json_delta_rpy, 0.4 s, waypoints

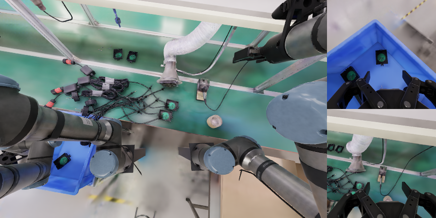R 370 -321 433, 48 0 -88, 0 -100 0, 88. L 39 694 36, -23 29 -93, 78 62 0, 88. Camera 72 2 769, 31 -2 -95, -3 -100 2

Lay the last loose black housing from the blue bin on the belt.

{"left": {"position": {"x": -32.2, "y": 22.7, "z": -97.5}, "rotation": {"roll": 0.0, "pitch": 0.0, "yaw": 3.1}}}
